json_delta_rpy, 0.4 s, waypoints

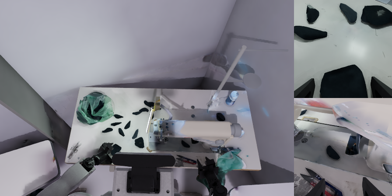R 277 -311 129, 85 23 -47, 26 -97 -1, 47. L 357 199 12, 58 -60 -55, -73 -68 -3, 72. Camera 26 -19 1409, 44 2 -90, 3 -100 -1

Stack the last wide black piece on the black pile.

{"right": {"position": {"x": 0.1, "y": 0.1, "z": 0.1}}, "left": {"position": {"x": -0.4, "y": 0.1, "z": 0.2}, "rotation": {"roll": 0.1, "pitch": 0.1, "yaw": 0.0}, "grip": 0.75}}
